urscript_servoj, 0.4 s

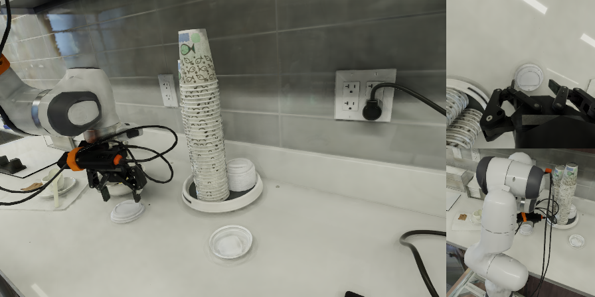R joints 1 15 12 -140 -6 154 -12, 468 120 44, -2 1 -100, -51 86 2, 89. Camera 215 -515 423, 67 64 -39, 65 -75 -11
servoj([0.0109, 0.2543, 0.2161, -2.4444, -0.0988, 2.6880, -0.2150])
rq_move(0)

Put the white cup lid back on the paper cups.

servoj([0.0397, 0.3121, 0.1836, -2.4364, -0.1395, 2.7519, -0.1877])
